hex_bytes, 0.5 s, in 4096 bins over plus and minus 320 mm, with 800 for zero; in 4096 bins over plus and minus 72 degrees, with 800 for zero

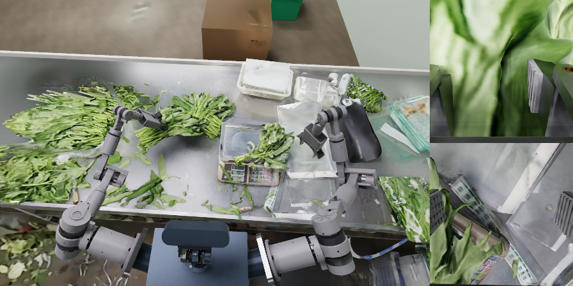R 458 1073 578, 17 98 11, 55 0 -84, 80. L -263 1132 768, 51 80 30, 57 -6 -82, 33. Camera 1315, 0 87 50, 100 0 0

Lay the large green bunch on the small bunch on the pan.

800800800800800800000A81A799687F9794756AC6
